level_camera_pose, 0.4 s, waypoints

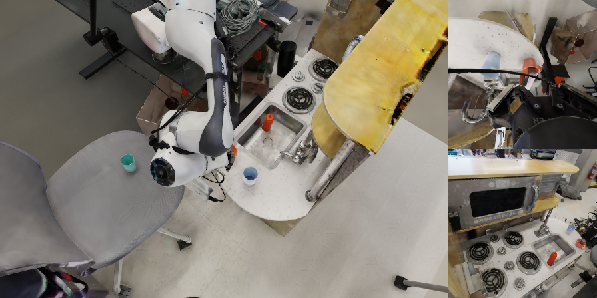R 3 843 425, 40 75 53, -80 0 60, 50. Camera 934, 0 89 45, 100 0 0
R501711356540575553420500560050

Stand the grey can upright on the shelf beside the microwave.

R503718361540574554420500559050
